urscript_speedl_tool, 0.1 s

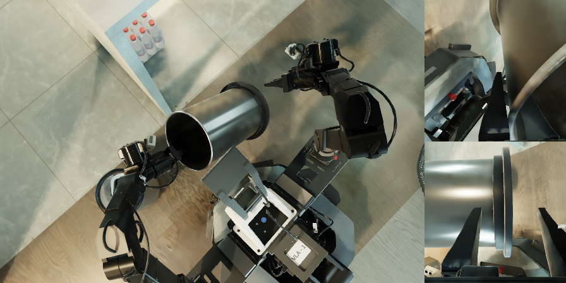R 193 796 315, -75 65 14, 63 62 47, 47. L -93 857 99, 64 59 48, 47 -80 36, 6. Camera 1405, 0 99 15, 100 0 0

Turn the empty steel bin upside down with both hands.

speedl(in_tool([-0.059, 0.030, 0.103, -0.04, 0.06, -0.01]), a=5) # right
rq_move(134) # right
speedl(in_tool([0.000, 0.004, -0.002, 0.00, 0.00, 0.00]), a=5) # left
rq_move(255) # left
